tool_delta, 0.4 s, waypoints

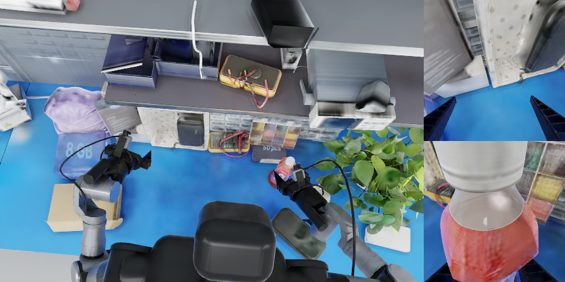R 285 1222 420, -39 42 82, 90 1 43, 60. L -270 1128 473, 26 59 77, 94 4 -35, 103. Camera 1320, 1 91 40, 100 -1 0

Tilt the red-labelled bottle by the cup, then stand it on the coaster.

R496500502500500500460
